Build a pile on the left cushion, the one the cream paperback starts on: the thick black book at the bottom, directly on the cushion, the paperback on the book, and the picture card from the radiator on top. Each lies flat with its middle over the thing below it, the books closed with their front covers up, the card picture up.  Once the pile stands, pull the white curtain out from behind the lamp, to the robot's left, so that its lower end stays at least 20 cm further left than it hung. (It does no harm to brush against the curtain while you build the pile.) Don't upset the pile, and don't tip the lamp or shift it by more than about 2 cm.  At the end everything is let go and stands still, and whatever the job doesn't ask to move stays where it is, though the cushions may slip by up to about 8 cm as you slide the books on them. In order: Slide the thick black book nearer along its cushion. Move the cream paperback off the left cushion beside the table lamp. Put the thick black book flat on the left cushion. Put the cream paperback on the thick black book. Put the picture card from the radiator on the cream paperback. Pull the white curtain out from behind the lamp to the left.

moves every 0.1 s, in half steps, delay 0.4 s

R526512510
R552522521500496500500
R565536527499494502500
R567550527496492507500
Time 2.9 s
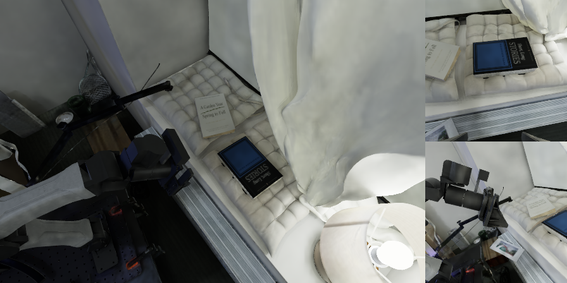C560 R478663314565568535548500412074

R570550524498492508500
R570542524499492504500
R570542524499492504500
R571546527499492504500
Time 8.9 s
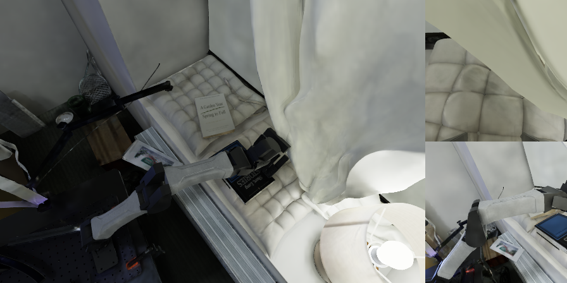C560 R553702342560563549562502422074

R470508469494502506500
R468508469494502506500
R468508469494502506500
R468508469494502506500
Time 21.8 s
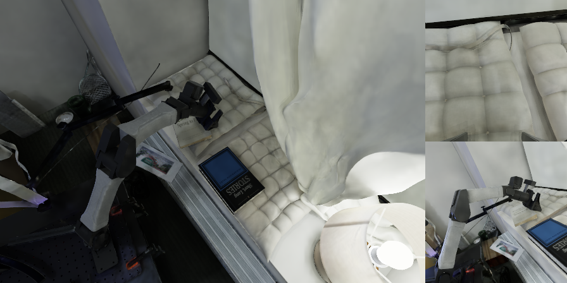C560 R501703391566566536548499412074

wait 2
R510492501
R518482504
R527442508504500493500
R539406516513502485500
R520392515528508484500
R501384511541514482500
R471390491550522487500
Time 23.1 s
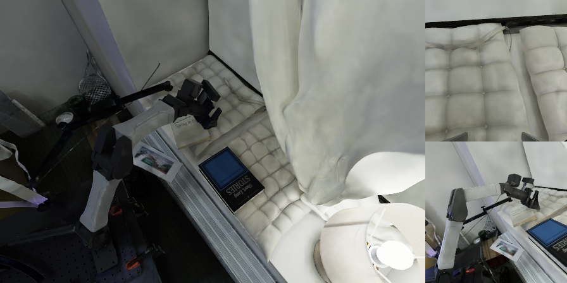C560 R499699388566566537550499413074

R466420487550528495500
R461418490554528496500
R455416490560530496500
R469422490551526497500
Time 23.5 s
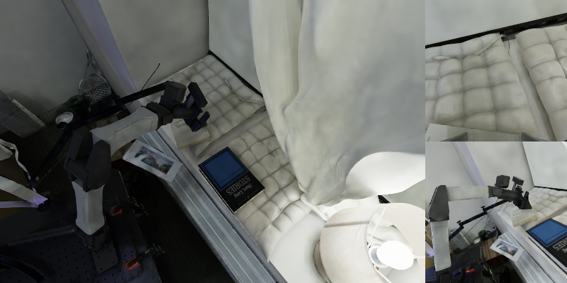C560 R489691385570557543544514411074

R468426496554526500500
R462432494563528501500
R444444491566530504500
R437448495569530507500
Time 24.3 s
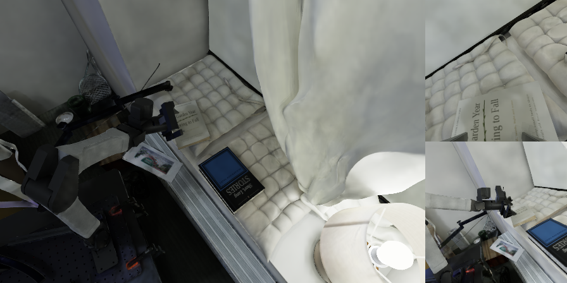C560 R468689379575543550529546416074

R468464496574532511500
R482472498576530511500
R501492504573528515500
R510522507566524517500
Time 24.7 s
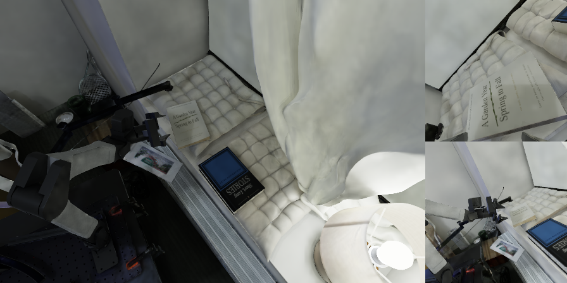C560 R454692377578535552518567428074

R514536509558520516500
R514528509554516515500
R513514511548514513500
R512496510539512510500
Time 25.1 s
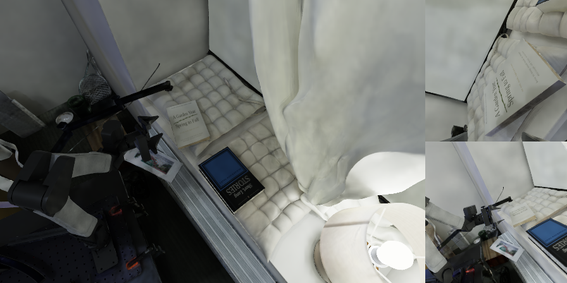C560 R448692377582521554509587452074

R512490510536512507500
R513482512538512506500
R513488512536510507500
R513490512534510506500
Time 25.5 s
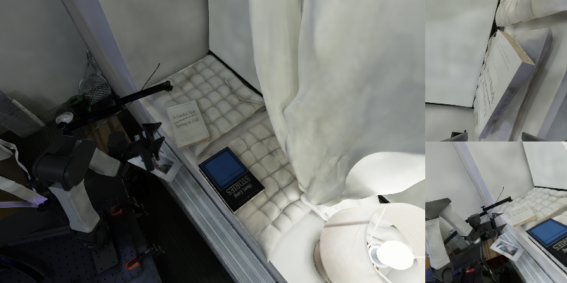C560 R449702377583516553502595469074

R513482512536510505500
R514482515534510505500
R514480515534510505500
R514472517530510503500
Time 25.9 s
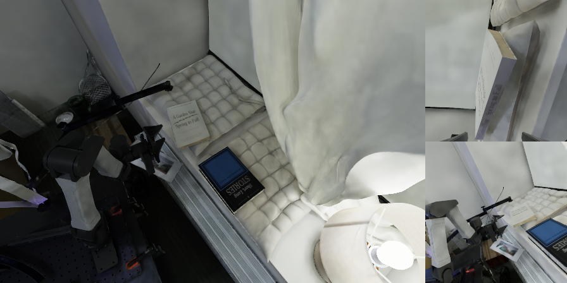C560 R449705378584514553499597476074

R513464519529508503500
R514456521529508501500
R514456521529508501500
R515456519527508500500
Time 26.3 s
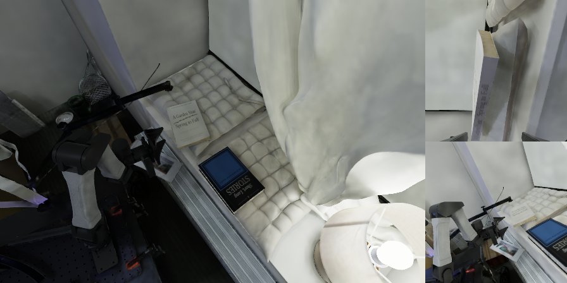C560 R449709377584513552497598481074

R515456519527508502500
R510466514520506502500
R508478507515504500500
R505486504508502501500
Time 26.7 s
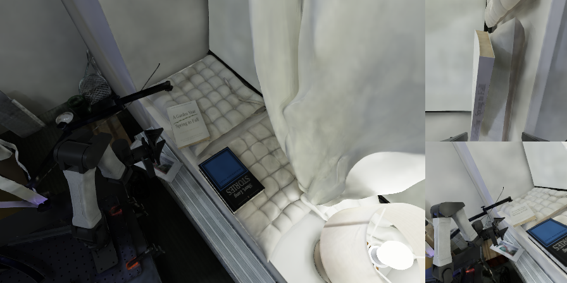C560 R449709377585512552496599484074

R503494503
R502502501
hold
hold
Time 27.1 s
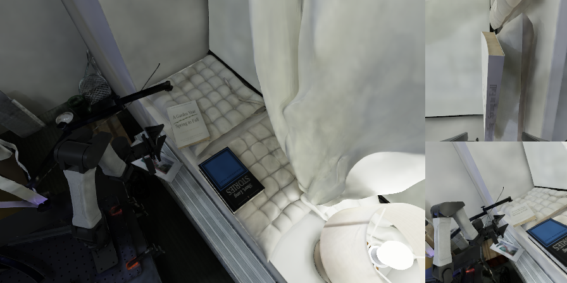C560 R450704379586507551496600494074

hold
hold
hold
hold
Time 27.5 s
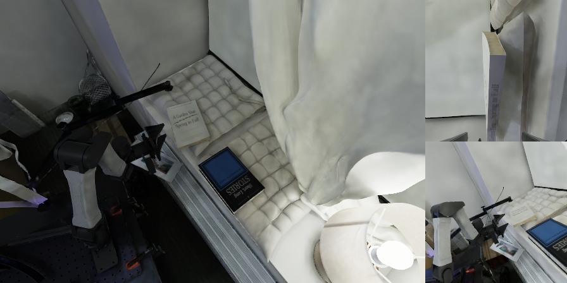C560 R450704380586507551495600495074

R511496485498496499500
R522492469497494501500
R533492481498492499500
R538486499503494497500
R532482518506492495500
R517484520506492495500
R515494517501492496500
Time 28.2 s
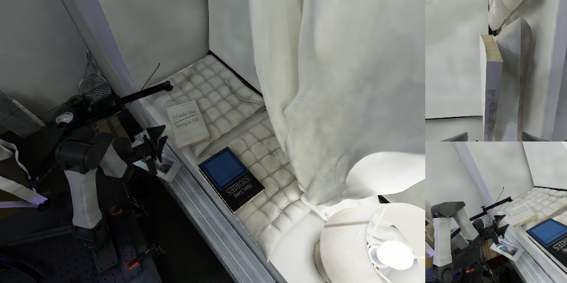C560 R453705378586509550494600493074

R515506513499494497500
R519506514
R517508512497496497500
R515508511
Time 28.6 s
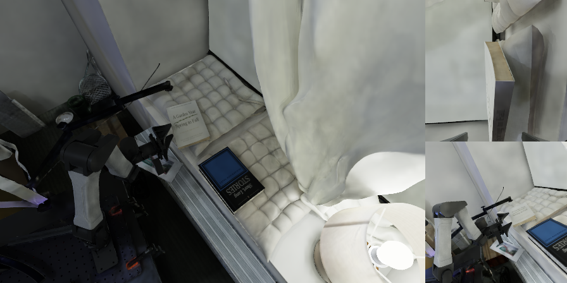C560 R458702379586506551496600496074

R514512509497496497500
R516512509
R513512506
R507506504
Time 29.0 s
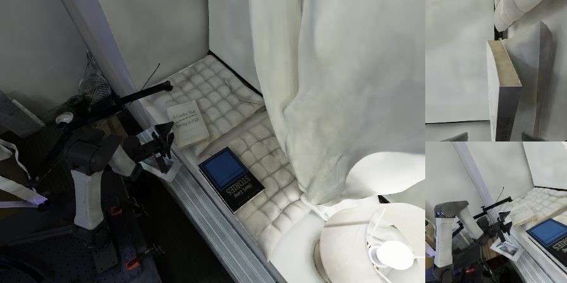C560 R461702381585504552497600498074

R503508503
R502510501
R502510501
R502510501496498499460
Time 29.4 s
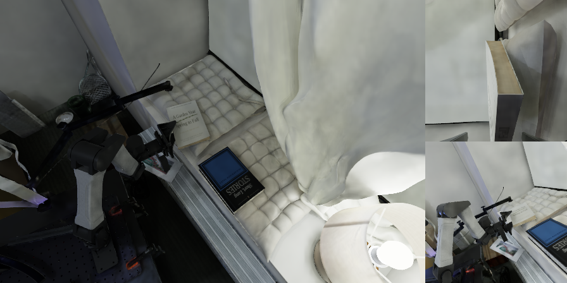C560 R463702382585503552497600498074

R502508501496498499460
R500502500498498499460
R500500500501500498462
R500500500500500500477
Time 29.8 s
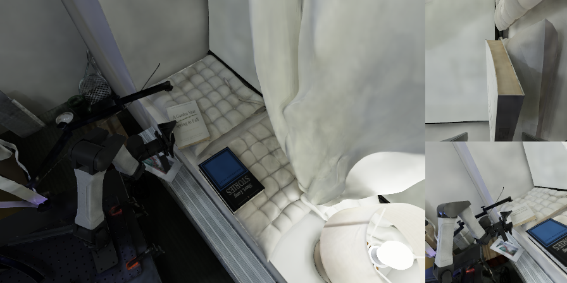C560 R463702383585504553498600497066

R501504498498500499480
R501502498498500499480
R501502498498500499480
R501502498
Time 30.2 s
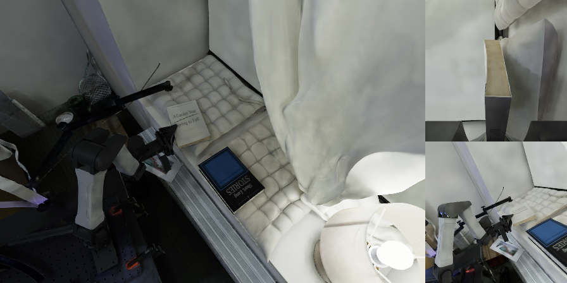C560 R463703383584503553498600497021

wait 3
R499456489502500494490
R500410481505500491490
R504374468509500486490
R507346458516502482490
R519358445521498486490
R525384434522492490490
R523416434518488495490
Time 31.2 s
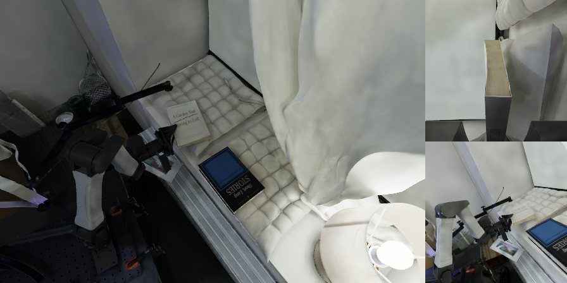C560 R463702382584505554499600494021

R519436433515486499490
R514438435518482497490
R514430435520480496490
R504432459520482496490
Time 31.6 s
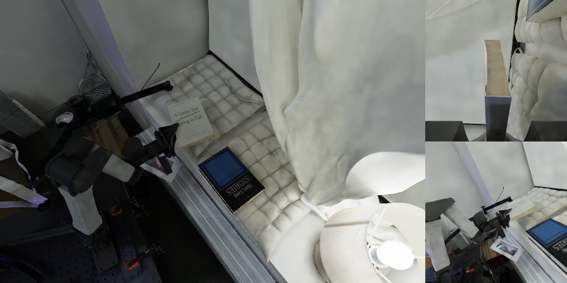C560 R469686371585499553505600494021

R502432461523480495490
R504434453523478495490
R514438437520478496490
R505436458520484496490
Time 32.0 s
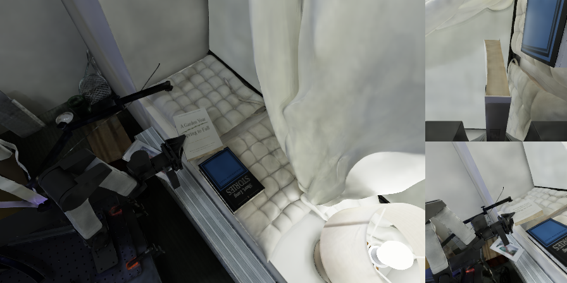C560 R476686358584502555503600492021

R503436463521482494490
R507442458519480493490
R518446443516480495490
R509446459516486495490
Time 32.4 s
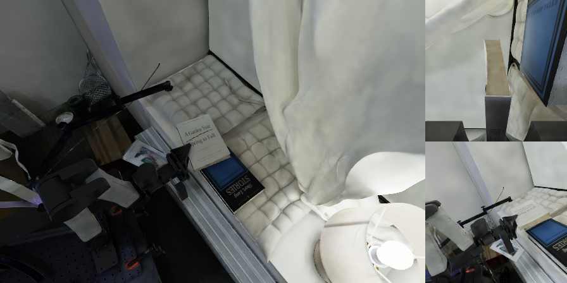C560 R481684348581502558502600494021

R511446466517484493490
R518444464518482491490
R532446451516482490490
R529448469516488490490
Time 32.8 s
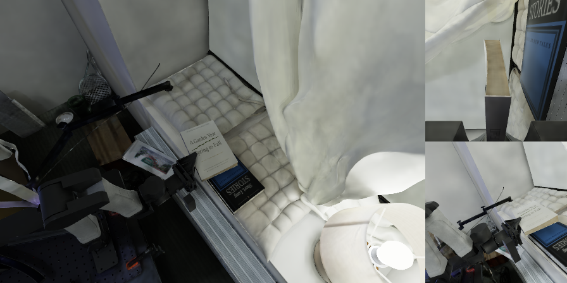C560 R487683338579502561501600496021

R528452471513486492490
R532456466513484493490
R542458453511484493490
R532460464511488493490
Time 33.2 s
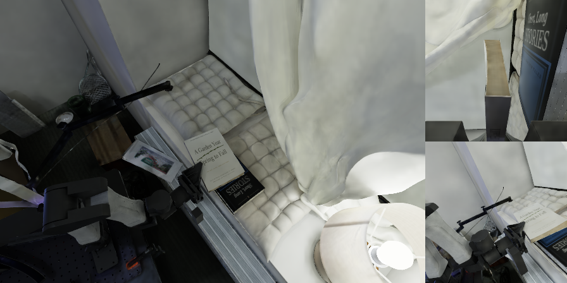C560 R492682329577501564500600498021

R529464467510488495490
R532468464510484495490
R545466451510486495490
R535466463508490494490
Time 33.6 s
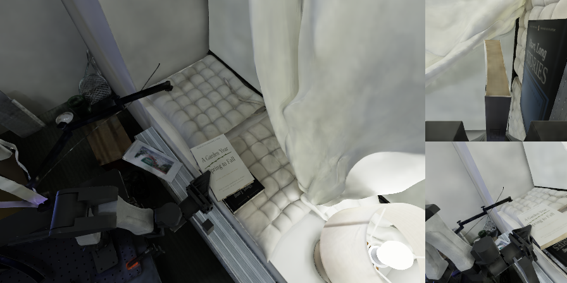C560 R499681320575499566502600500020

R535466463508490496490
R535468461508486496490
R546470447508486496490
R534470460508490496490
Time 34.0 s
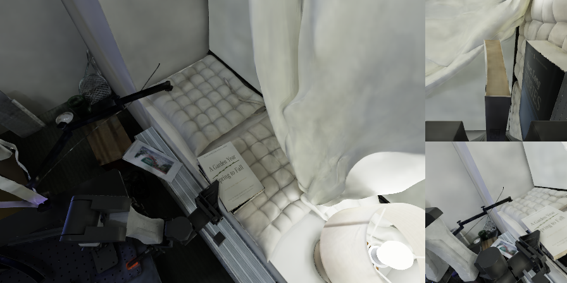C560 R505682312573498568502600501020

R534470460508490496490
R536472459507488498490
R549474446505488497490
R536472459505492497490
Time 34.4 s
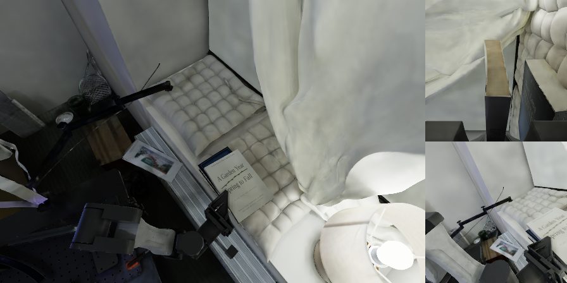C560 R512682303571497570503600502020

R534474458505492497490
R537478457505490497490
R547484446504490499490
R535482456506494500490
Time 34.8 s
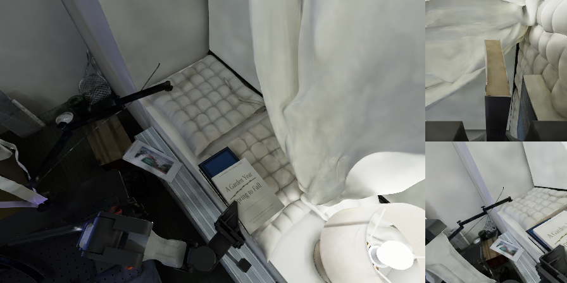C560 R519682295569496572503600503020

R533486456504496499490
R537490455504494499490
R543492449
R535490456
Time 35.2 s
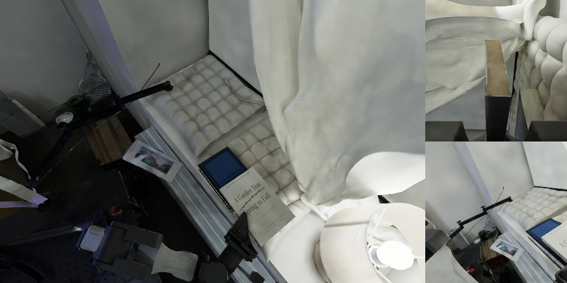C560 R526684286567495574503600504020

R529488463504498501490
R526484471
R525484474
R522484476
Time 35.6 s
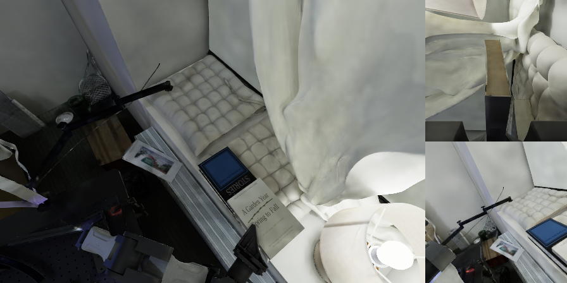C560 R532687278566495575503600504020

R519484479
R518480483
R517478486502500501490
R517478486
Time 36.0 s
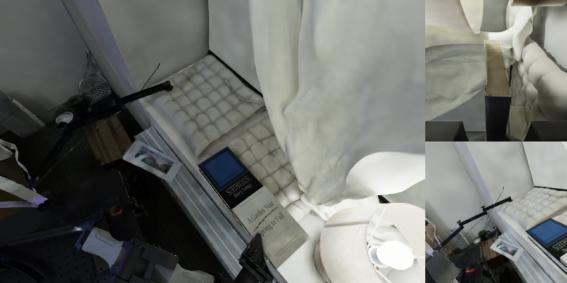C560 R536689273565495576503600504020

R515478486
R516478484
R514478488
R511476493
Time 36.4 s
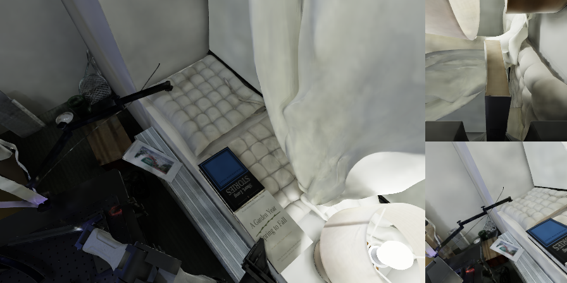C560 R537691270565496576501600504020

R509474499
R509474499
R509474499
R509474499
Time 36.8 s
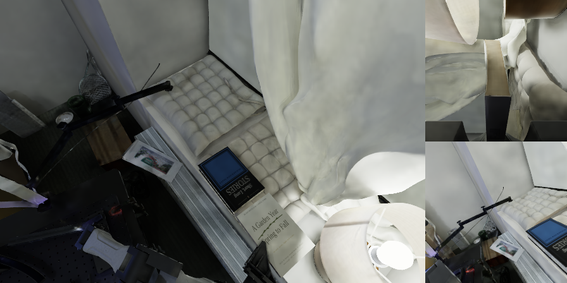C560 R539691268565496576501600504020

R506476500
R504482501
R502488501
R502488501
R502490501
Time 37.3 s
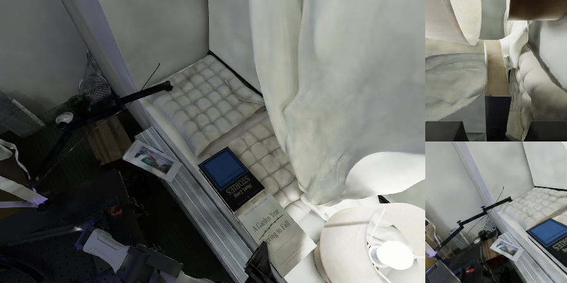C560 R539690267565495576503600504020

R502490501
R502492501
R502492501
R501492503
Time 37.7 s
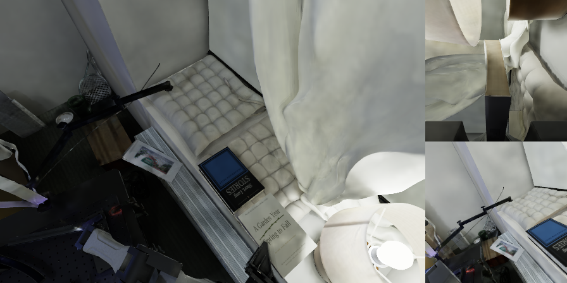C560 R539689267565495576501600505020

R502494501
R502494501
R502494501
R502494501
R500494500
R500494500
R500496500
R500496500
R500496500
hold
R500496500
R500496500
R500520500497500501490
R500542500497500503490
R500562500494500505490
R499576502496500507490
R497578501498500508490
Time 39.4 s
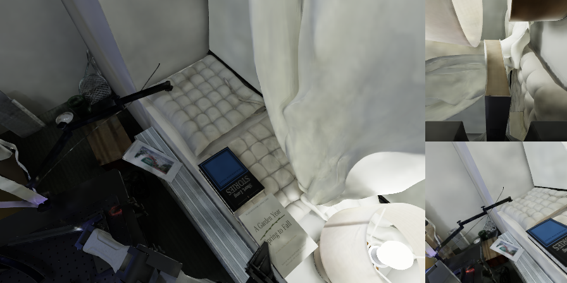C560 R540689267565495576502600505020

R497584501499500510490
R497588501500500513490
R497586501502498513490
R497578501503498511490
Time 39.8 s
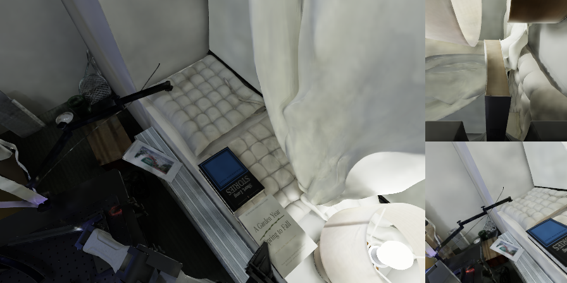C560 R540691267565496576504600502020

R496572501503498511490
R495568503503498511490
R495568503503498509490
R495570503503498509490
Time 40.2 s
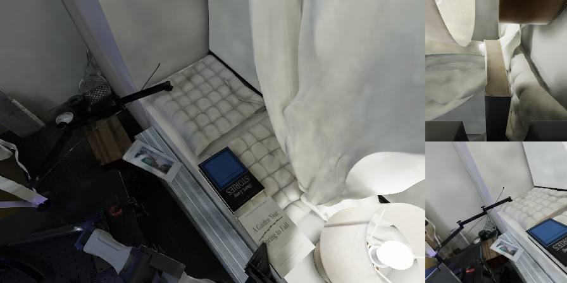C560 R540696267566498575504600500020

R493566502505498512490
R493560502505498512490
R493552502503498509490
R492550504503498509490
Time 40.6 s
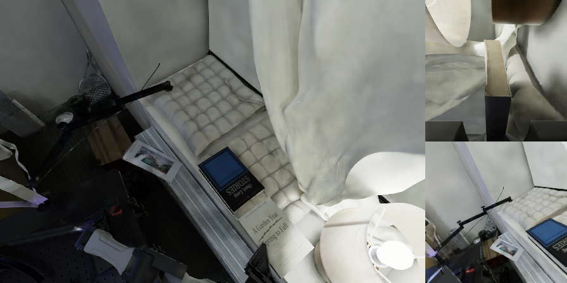C560 R540699267566498575504600499020

R492550504503498509490
R492550504503498509540
R492544504503498509540
R495530503502498507535
R495518503501498504514
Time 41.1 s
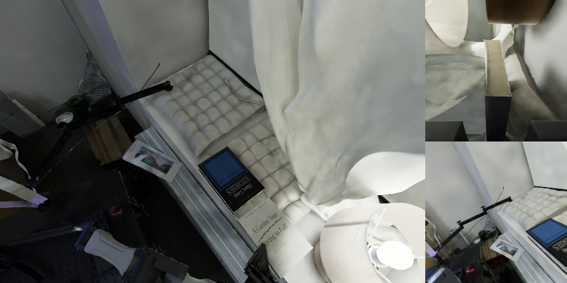C560 R540701267566498575503600500020

R495518503
R495520503
R495516503
R496510501
